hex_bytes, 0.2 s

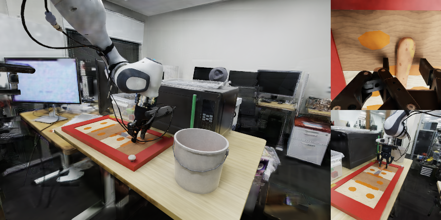R -105 323 652, -19 97 12, -57 -1 -82, 50. Camera 354, 1 27 96, 100 -5 0

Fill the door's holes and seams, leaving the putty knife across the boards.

7C58006E0800800800000
